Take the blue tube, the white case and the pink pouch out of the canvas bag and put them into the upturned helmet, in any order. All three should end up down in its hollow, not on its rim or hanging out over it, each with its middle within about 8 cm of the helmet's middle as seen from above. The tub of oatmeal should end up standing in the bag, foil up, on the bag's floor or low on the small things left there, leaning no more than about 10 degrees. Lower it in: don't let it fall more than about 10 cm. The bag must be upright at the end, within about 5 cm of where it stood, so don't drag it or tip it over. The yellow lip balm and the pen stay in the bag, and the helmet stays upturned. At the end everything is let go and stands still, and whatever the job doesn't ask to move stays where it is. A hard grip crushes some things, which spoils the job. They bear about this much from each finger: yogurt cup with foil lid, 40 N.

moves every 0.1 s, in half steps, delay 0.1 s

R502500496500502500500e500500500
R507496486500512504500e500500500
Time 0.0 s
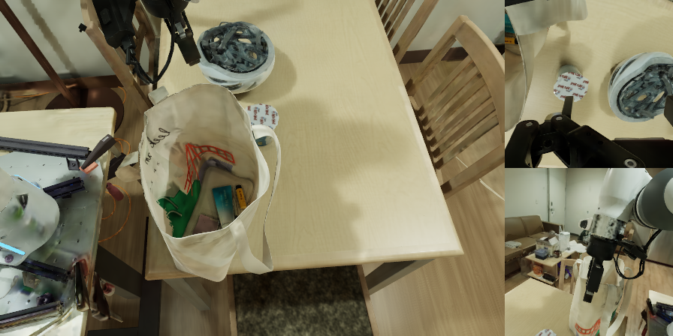C562 R466622379507597522461482590088e361520312

R516492470499524506500e501500503
R524488449498542512500e500500504
R530482428498556517500e500500504
R535474410496568521500e499500506
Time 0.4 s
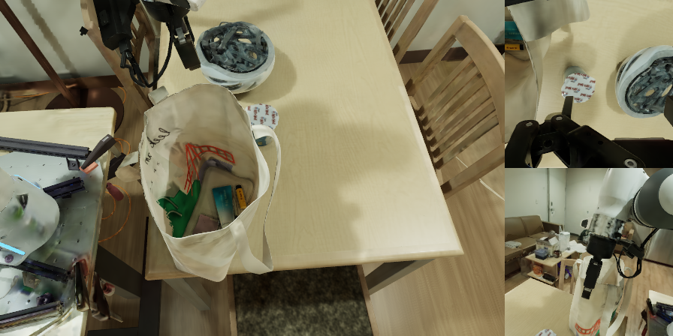C562 R469621374507597522477480595088e361520313

R536468395495578522500e501500507
R535464385496586525500e501500507
R529460378495592527500e501500507
R524458371494596529500e500500509
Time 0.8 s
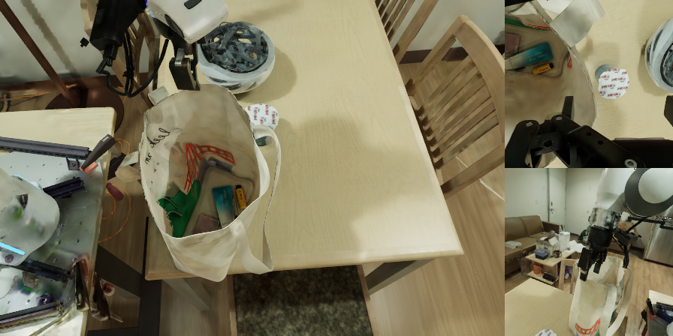C562 R475618356503598519525481595088e361520314

R518456370492598528500e500500509
R511458370491596527500e500500509
R503458376492594525500e501500507
R496462385493588523500e499500506
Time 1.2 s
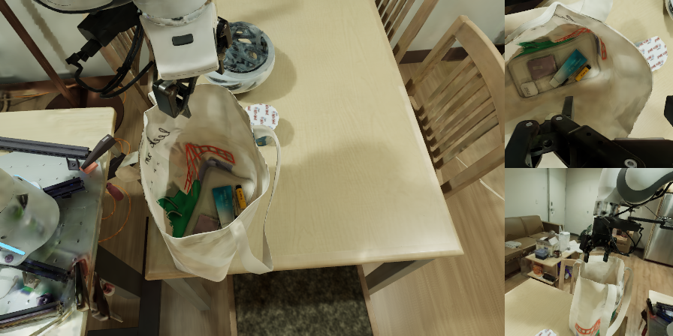C562 R477614339500599516563488577088e361520315

R492464397493580521500e499500506
R488466410493568519500e499500506
R488470428492554516500e500500504
R489476452494538512500e498500504
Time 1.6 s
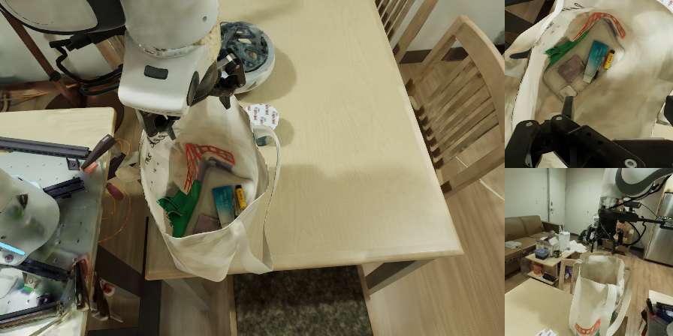C562 R477610325496599514587496550088e361520316

R491482473495524509500e499500502
R492486485497514505500
R494488490497508505500
R493488492498506504500
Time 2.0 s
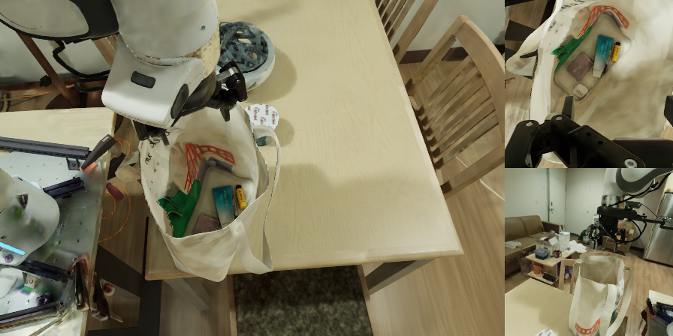C562 R476609323496599514591498542088e361520316

R494488490498504504500
R494488490
R496490491
R497492494
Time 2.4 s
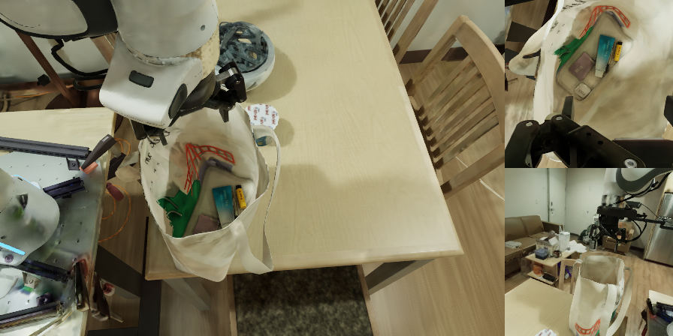C562 R476609322495599514591499541088e361520316

R498496499
hold
hold
hold
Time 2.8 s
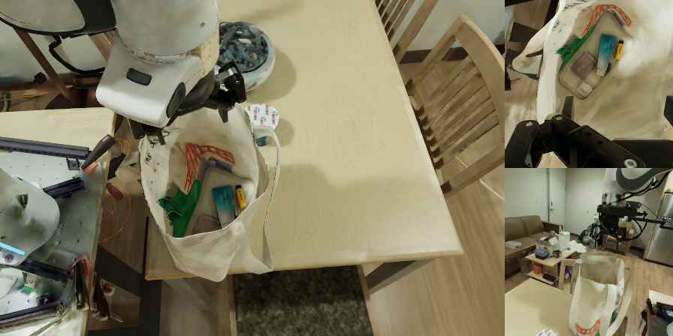C562 R476608321494599513591500540088e361519316

hold
R506522501502502501461
R515542501505506503461
R519570503509510505464
R523596503511514506474
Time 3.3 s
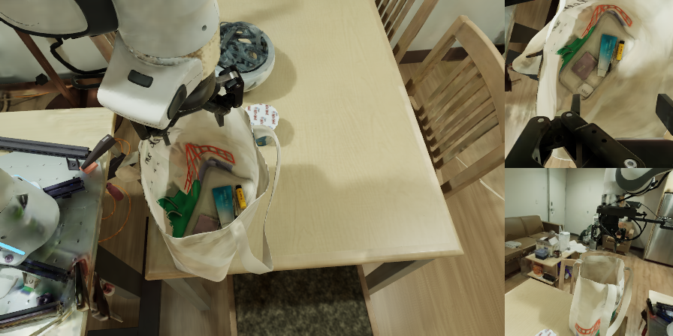C562 R476610321493599514592501539067e364519316

R527610505515516506483
R521616507515518506493
R518616509516518504500
R513614509514518503500
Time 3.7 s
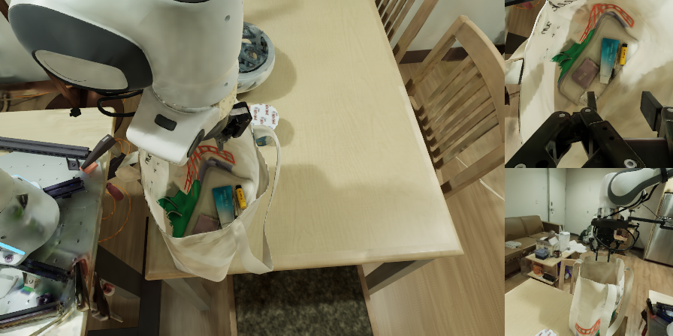C562 R478625321490598519595504532049e371519315

R510584507511514501500
R505584507511514501500
R503586511511516501500
R502578510509514500500
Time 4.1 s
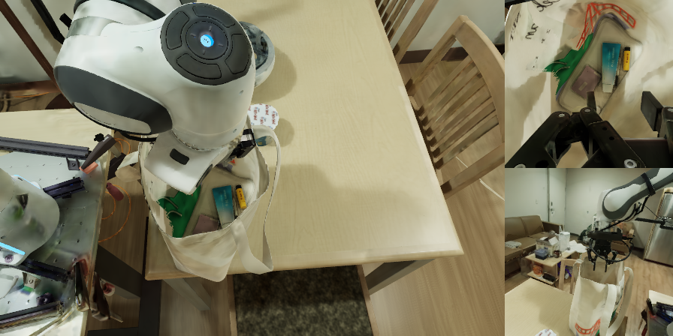C562 R478636322488596524596505526050e379519314

R497590510506512501500
R496596512506512501500
R496604516505510503500
R496612521505506503500
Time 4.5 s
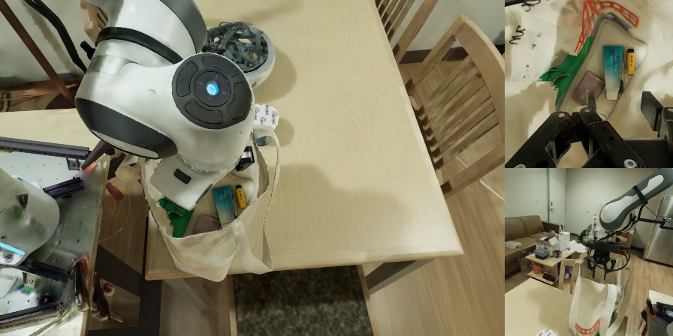C562 R477648323487595527598508520050e386519314

R497610523504502502500
R496608525504498502500
R498600521504494502500
R499592520504492500500
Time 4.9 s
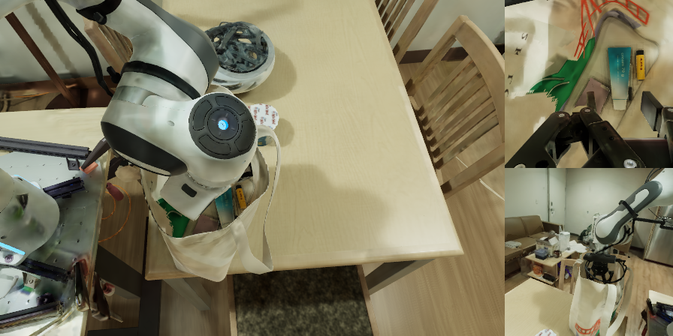C562 R475663326483595528597512520050e397522314

R502586517504488500500
R504582518507486499500
R505582521507482499500
R508586524508478497500
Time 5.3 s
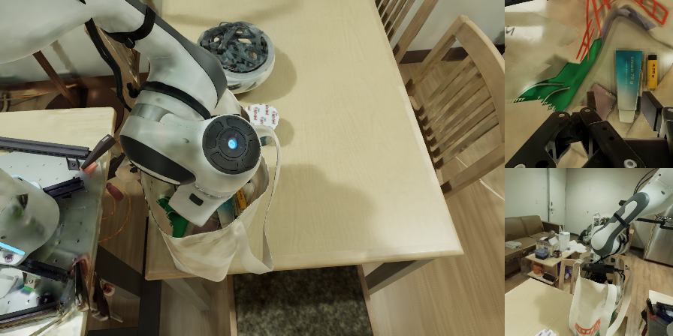C562 R474672327479594528596514525050e405525315

R506592528509474496500
R507590531510472494500
R508574524507478495500
R508566520506482492500
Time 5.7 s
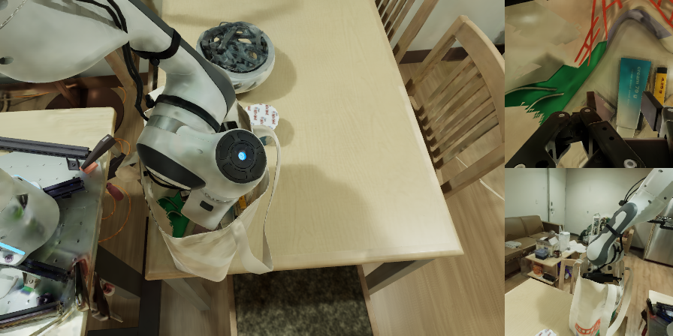C562 R473684331475593528591513538050e415530315

R510556516506486492500
R510550516507488490500
R509546514506490492500
R509536509504494493500
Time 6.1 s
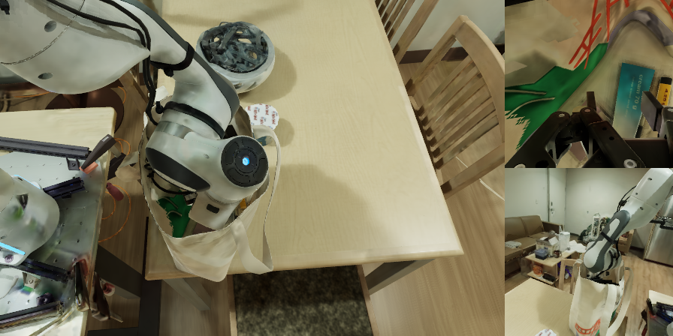C562 R473689333475592529589510543050e420532315

R506532505504496493500
R504530505505496491500
R503530504505496491500
R501532503505498491500
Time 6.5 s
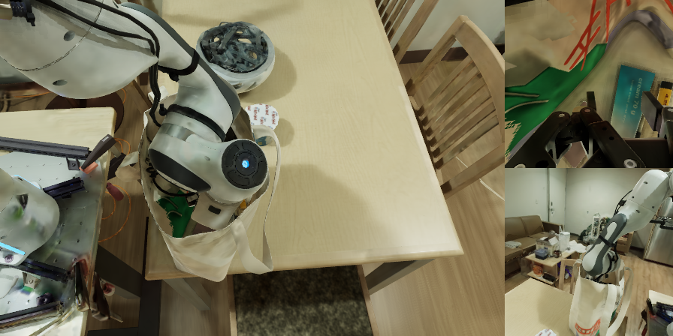C562 R473692334476592530589508545050e422534315

R499532502504498493500
R498528499504498493500
R499522497503498495500
R499516497501500494500
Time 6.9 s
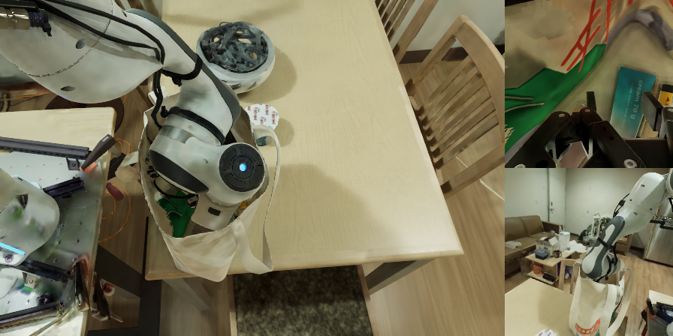C562 R473694335476592530588508546050e424535315

R502512496501500494500
R502512496501500494500
R501512498
R497510496
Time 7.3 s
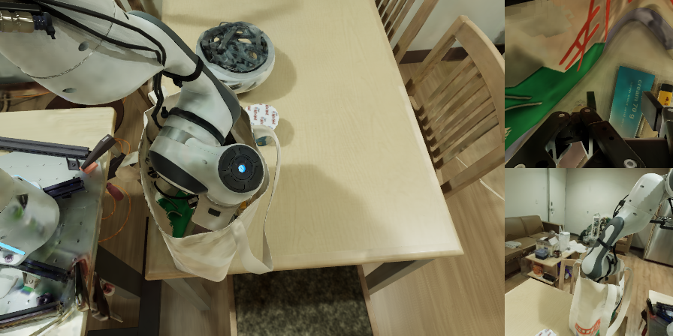C562 R473695335478593531589506546050e424536315

R495508497
R495504497
R496500500
hold
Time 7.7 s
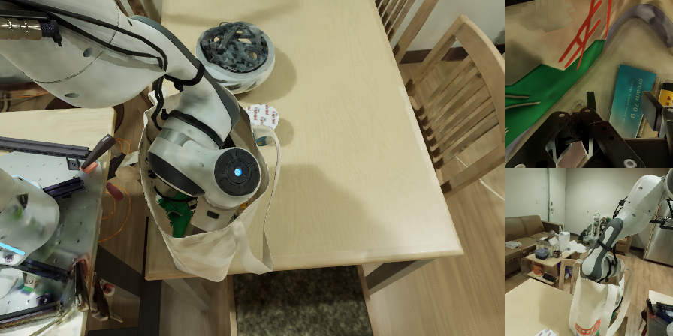C562 R473696334479593531589505546050e425536315

hold
hold
hold
hold
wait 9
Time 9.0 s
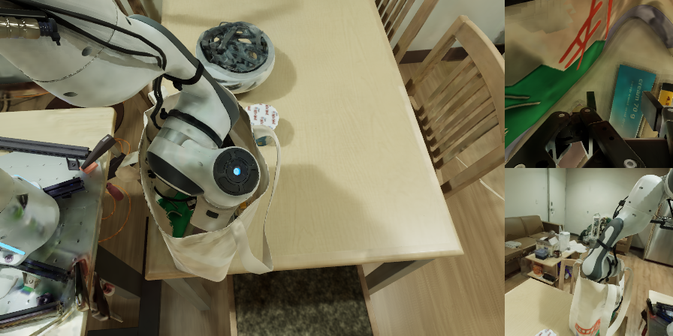C562 R473696334479593531589505546050e425536315

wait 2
R506516501501502498500
R513532500503504495500
R516544499504508493500
R514554498505510491500
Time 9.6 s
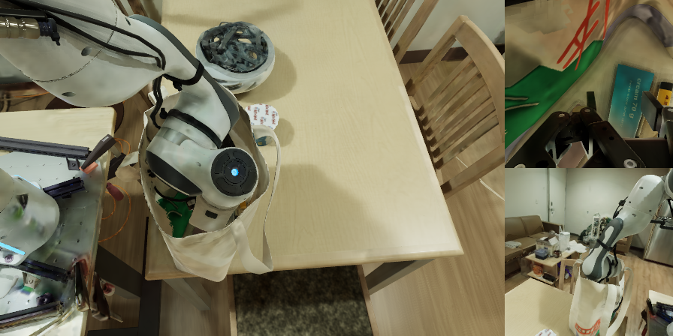C562 R474697335482593532590503544050e425537315

R513552496504514493500
R512546495503514495500
R514538494502514496500
R515532497500514496500
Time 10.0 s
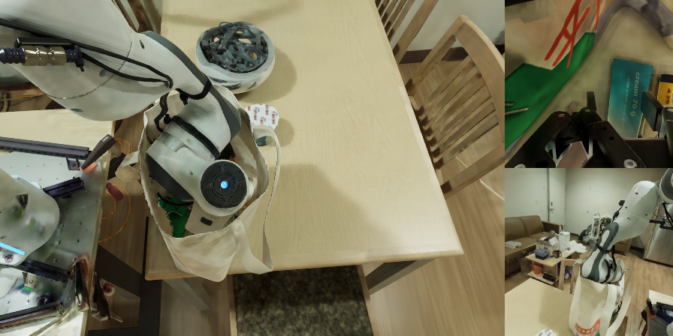C562 R475702334487593534593500537050e428539313

R517530498500514496500
R519528498500514496500
R516528499500514496500
R517528498500512496500
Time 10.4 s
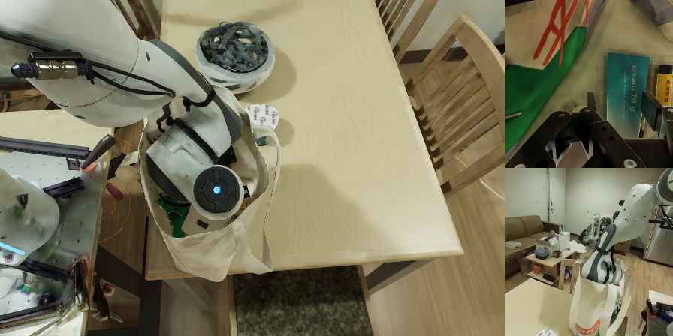C562 R476704333493594534596498528050e430541311

R514528498500512496500
R514526498500510496500
R514526498500510496500
R514524498500508496500
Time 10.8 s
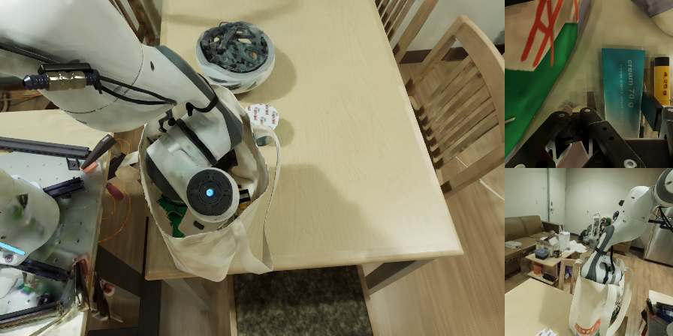C562 R477705332497594534598496522050e431542310

R514524498500508496500
R513524500500508496500
R512524499500508496500
R512524499500508496500
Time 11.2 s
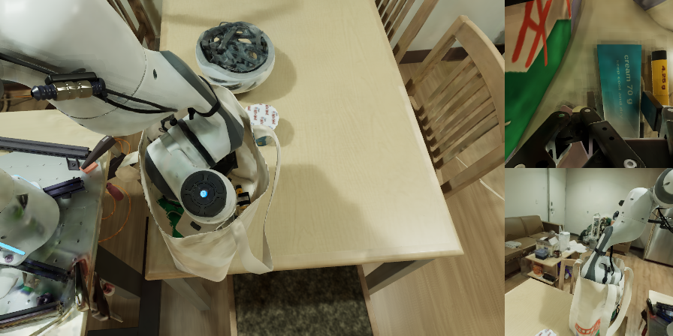C562 R478706332500594533598494518050e432543309

R511522501
R511520501
R510518503
R510516503
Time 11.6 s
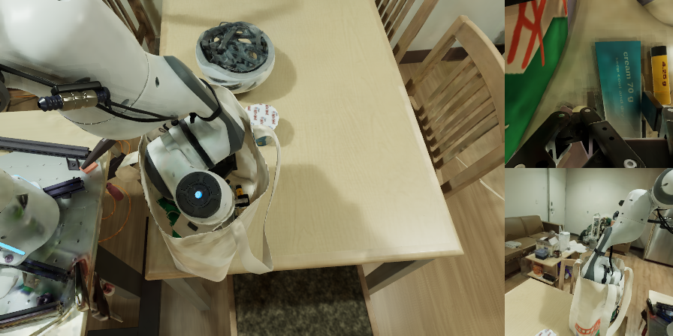C562 R478707331502595532599493515050e433544308

R510516503
R509516505
R510514503
R510512503
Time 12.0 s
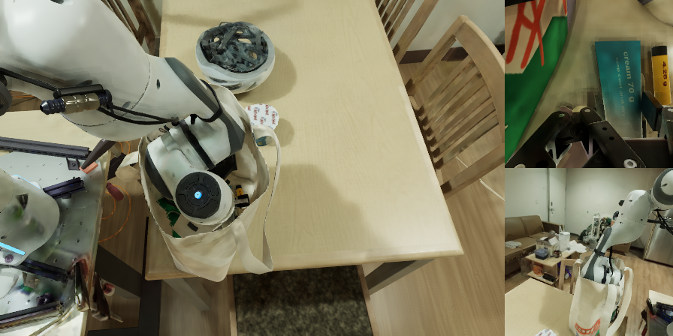C562 R478708331502594533599493515050e433544307

R508508502
R506504501
hold
R502496501
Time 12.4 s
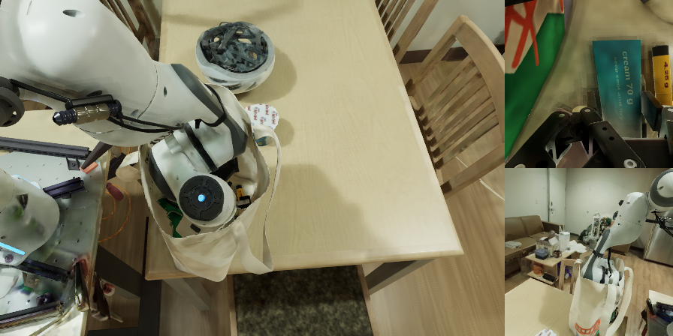C562 R479709332502594533599493515050e435546307

R502496501500500500460
R502496501500500500460
R500496500500500500460
R496498500499500502462
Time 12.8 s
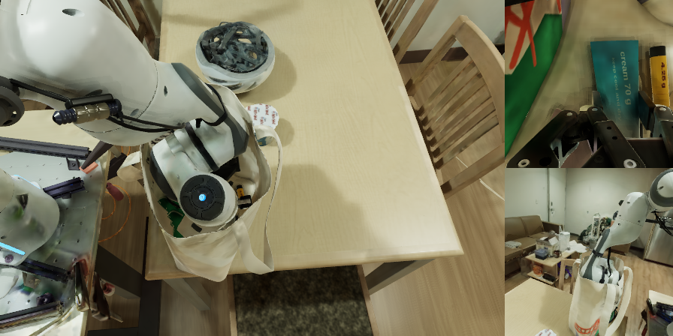C562 R480709332502594533599492515039e435546307

R496500500499500502462
R496500500499500502462
R496500500
R496500500
R496500500
R496500500
R496498500
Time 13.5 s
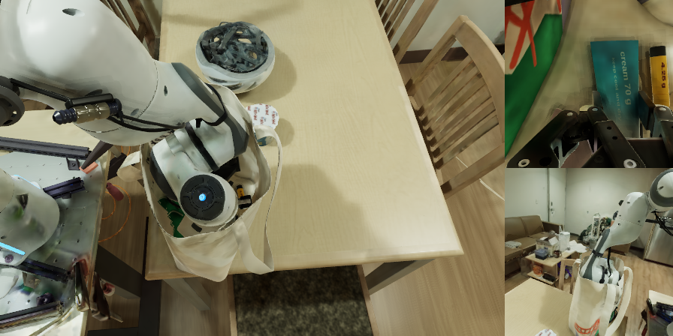C562 R480709332502594533598492515039e435546307

R496498500
R496498500
R496498500
R496498500
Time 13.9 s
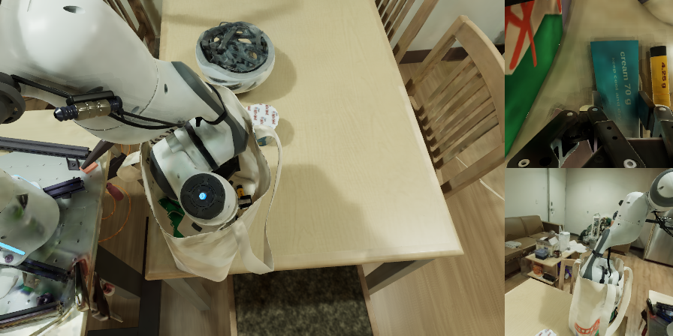C562 R480709332502595533599493515039e435546307

R496498500
R496498500
R496498500
R496498500
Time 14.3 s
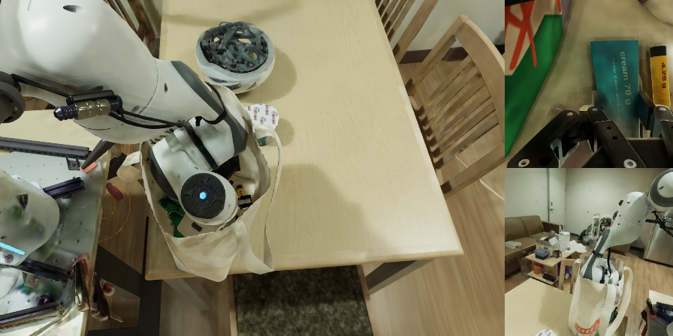C562 R480709332502595533599493515039e435546308

R496498500
hold
hold
hold
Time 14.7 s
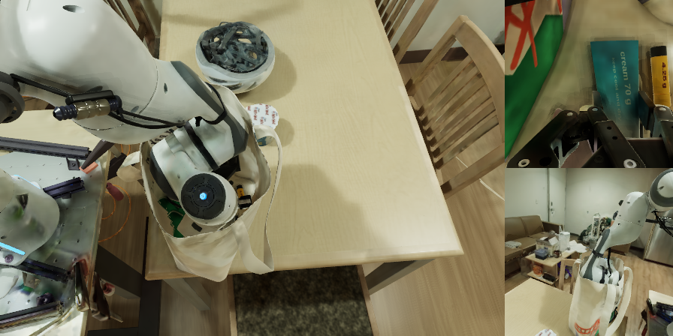C562 R480709332501594533599493515039e434546308

hold
hold
hold
hold
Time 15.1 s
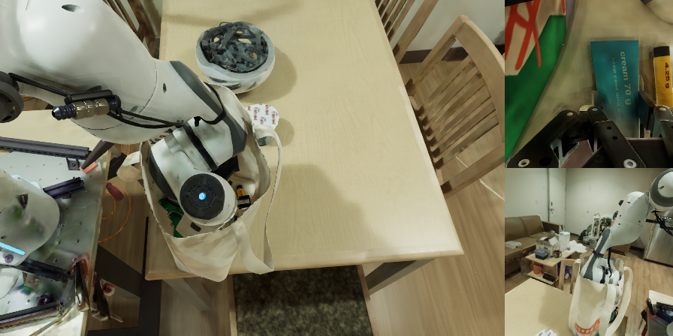C562 R479709332501594533599493515039e434545308

hold
R504498500
R504498500
R502494501503492499490
R498488504503484499490
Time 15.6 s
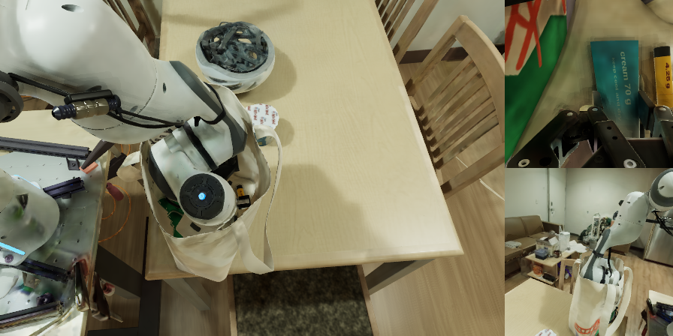C562 R479709332500594533598494517039e434545308

R495480504504474500490
R493474505504466500490
R489468508504460500490
R486466511504458500490
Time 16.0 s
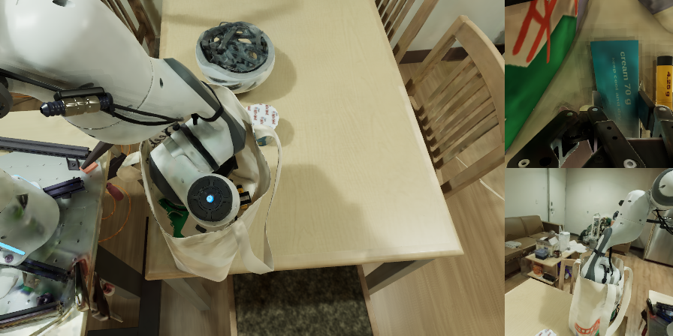C562 R478707333495593536595494530039e433544308

R487460511504470502490
R489456512503482504490
R494450511501494507490
R497448510500504509490
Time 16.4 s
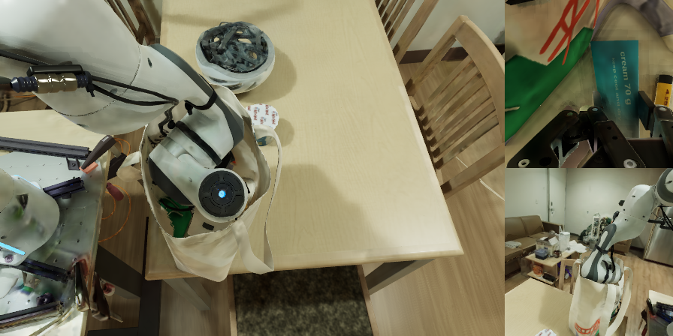C562 R476701335487592537591497541039e428539310

R503446513501512507490
R505444516499516506490
R504446513498514504490
R504448509497510501490
